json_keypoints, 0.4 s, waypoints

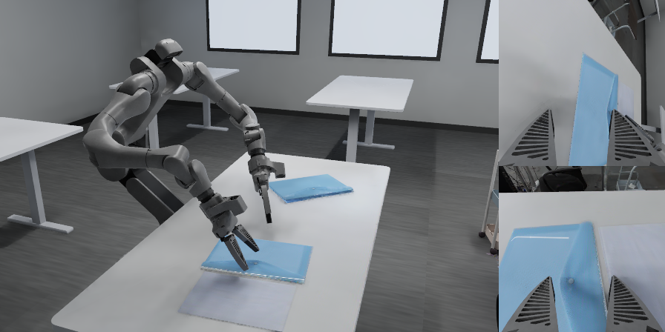R 535 -435 42, 58 4 -81, 4 -100 -3, 103. L 517 -188 77, 38 -61 -69, 18 -69 71, 101. Camera 982 -1666 838, -32 88 -34, 94 34 0
{"right": {"points": [465.6, -440.6, 139.9, 532.7, -374.0, 43.9, 537.2, -496.7, 40.4]}, "left": {"points": [471.7, -113.8, 159.5, 528.1, -229.1, 119.4, 506.6, -146.0, 33.7]}}

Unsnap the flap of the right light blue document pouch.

{"right": {"points": [471.5, -441.9, 136.3, 539.2, -375.4, 40.4, 544.1, -498.7, 37.7]}, "left": {"points": [471.3, -113.7, 158.5, 527.6, -229.4, 118.6, 505.9, -145.6, 32.3]}}
